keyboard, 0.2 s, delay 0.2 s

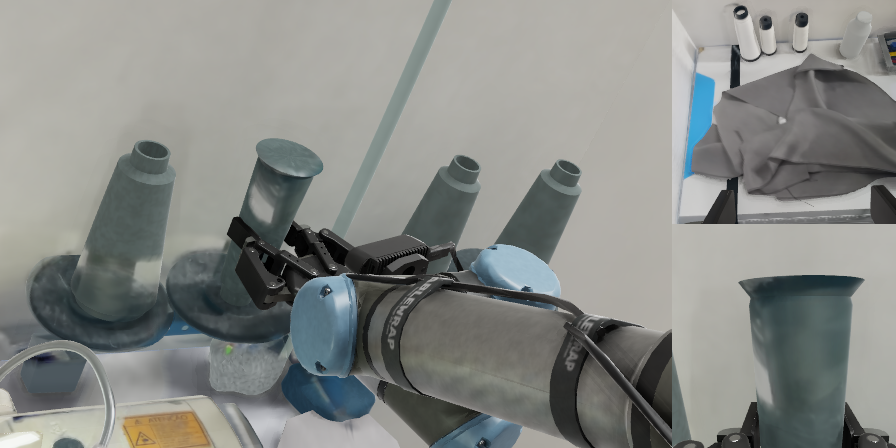R 147 623 963, -68 -1 73, 73 0 68, 50. L -320 414 263, -22 87 44, 89 -1 45, 88. Camera 710, 19 52 84, 94 -34 0

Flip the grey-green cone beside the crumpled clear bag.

R> r45 x41
